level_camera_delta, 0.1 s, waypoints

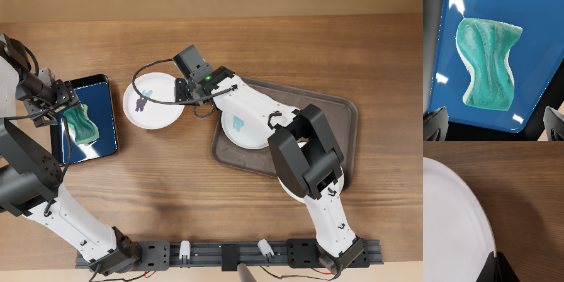R -87 726 374, -39 86 34, 92 37 13, 3. L -397 680 298, 6 100 1, 85 -6 52, 76. Camera 790, -1 95 30, 100 1 0

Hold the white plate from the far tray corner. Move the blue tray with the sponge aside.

R497499506501504499497 L494493502498493506500
